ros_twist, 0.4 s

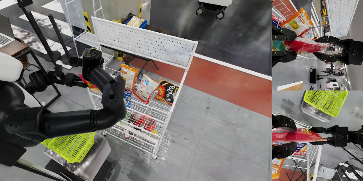R 431 -101 304, 14 35 -93, 89 37 28, 34. L 427 -59 252, 41 -89 -18, -91 -39 -14, 18. Camera -28 -662 1043, 54 29 -79, 47 -88 0

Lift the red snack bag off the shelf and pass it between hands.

right_twist: {linear: {x: -0.002, y: 0.002, z: 0.001}, angular: {x: 0.00, y: 0.01, z: 0.02}}
right_gripper: {position: 0.072}
left_twist: {linear: {x: -0.003, y: -0.005, z: -0.001}, angular: {x: 0.00, y: 0.01, z: -0.01}}
left_gripper: {position: 0.000}
